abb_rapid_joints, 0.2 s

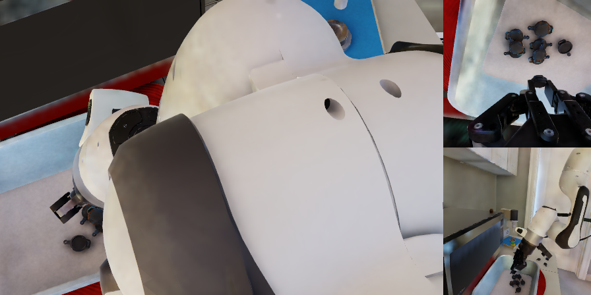R joints -3 44 5 -124 -40 195 12, 599 135 84, 38 22 -90, -47 88 2, 21. Camera 162 90 954, 45 -14 -88, -31 -95 0
MoveAbsJ [-2.7,44.1,5.3,-123.8,-40.2,194.5,12.5], vmax, fine, tool0;
g_MoveTo 21.4;

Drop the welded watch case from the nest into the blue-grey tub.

MoveAbsJ [1.4,47.9,3.0,-118.7,-38.6,196.0,11.7], vmax, fine, tool0;
g_MoveTo 11.3;
